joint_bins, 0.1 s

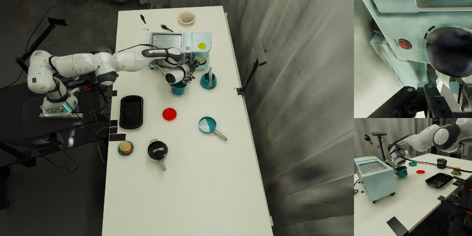R joints -6 86 18 -37 70 154 -15, 924 61 69, 72 52 -46, 38 27 89, 24. Camera 474 -960 1403, 12 43 -89, 96 -29 -1

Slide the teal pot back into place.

120 119 131 114 133 127 118 70
